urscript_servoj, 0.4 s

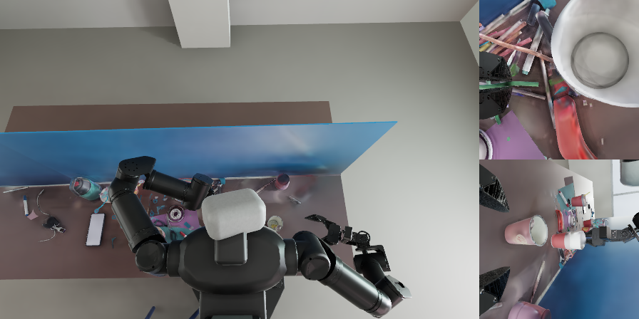R joints 51 -52 -6 -81 -38 -53 68, 138 -311 109, 30 90 -31, 95 -31 0, 77. L joints 92 144 55 -132 26 74 -29, 291 173 43, 6 13 -99, -91 42 0, 5. Camera -16 -28 1380, 36 0 -93, -1 -100 -1
servoj([0.8966, -0.9005, -0.1015, -1.4136, -0.6672, -0.9208, 1.1944]) # right
rq_move(43) # right
servoj([1.6111, 2.5104, 0.9615, -2.3049, 0.4619, 1.2831, -0.4998]) # left
rq_move(240) # left

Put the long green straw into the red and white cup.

rq_move(42) # right
servoj([1.1316, 1.8201, 0.5968, -2.5076, 0.1984, 0.6644, -0.8107]) # left
rq_move(246) # left
